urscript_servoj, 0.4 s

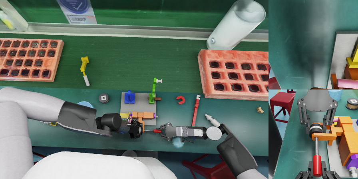R joints -37 58 -5 -104 21 -21 58, 184 -158 65, 2 89 -46, 100 -3 0, 15. L joints -70 32 111 -122 113 -44 -10, 186 -58 70, -3 -50 -86, 100 -1 -3, 34. Camera 142 -32 841, 33 1 -94, 4 -100 0
servoj([-0.6436, 1.0193, -0.0819, -1.8152, 0.3678, -0.3667, 1.0201]) # right
rq_move(202) # right
servoj([-1.2199, 0.5546, 1.9324, -2.1278, 1.9636, -0.7679, -0.1672]) # left
rq_move(133) # left

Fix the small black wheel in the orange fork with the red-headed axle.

servoj([-0.6270, 1.0151, -0.1062, -1.8286, 0.3568, -0.3483, 0.9994]) # right
rq_move(255) # right
servoj([-1.2187, 0.5513, 1.9323, -2.1261, 1.9636, -0.7691, -0.1693]) # left
rq_move(191) # left
